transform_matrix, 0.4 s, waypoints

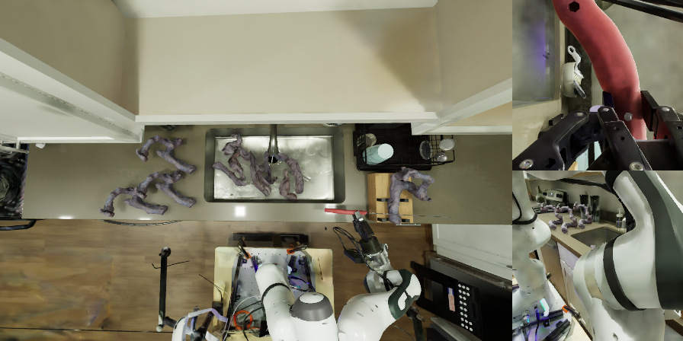R 346 -323 152, 91 42 -1, 1 0 100, 31. Camera 420 54 1150, 9 6 -99, 5 -100 -6
matrix: -0.423 0.014 0.906 0.346 0.906 -0.002 0.423 -0.323 0.008 1.000 -0.012 0.152; gripper: 0.031

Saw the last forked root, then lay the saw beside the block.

matrix: -0.433 0.007 0.901 0.341 0.901 -0.013 0.433 -0.331 0.014 1.000 -0.001 0.151; gripper: 0.000
